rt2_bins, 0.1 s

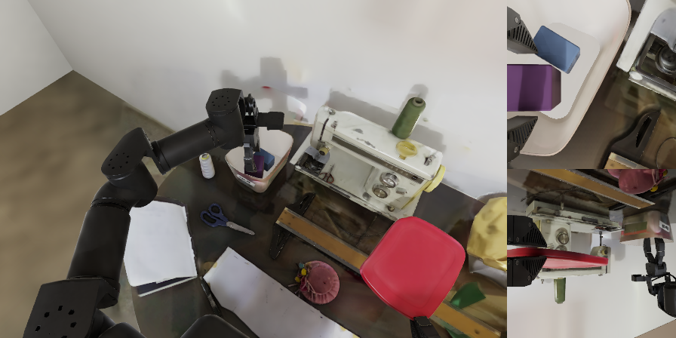R 344 -294 200, 81 59 -4, 3 2 100, 12. L 593 262 98, 6 -12 -99, -93 -38 0, 77. Camera 123 -20 899, 46 28 -84, 50 -86 -1

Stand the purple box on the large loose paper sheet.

0 128 128 128 128 128 128 255 128 128 126 127 128 128 150
